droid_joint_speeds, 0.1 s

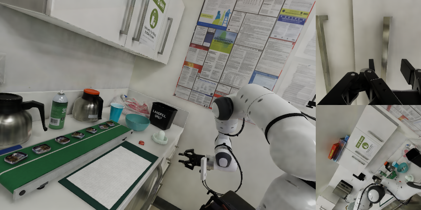R joints -26 71 -29 -98 117 91 -67, 536 -332 -105, 84 43 -33, 30 15 94, 46. Camera 35 532 432, 69 -69 -23, -63 -72 29

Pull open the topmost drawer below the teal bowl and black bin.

[0.06, 0.11, 0.14, 0.22, 0.12, 0.20, 0.06, 0.48]
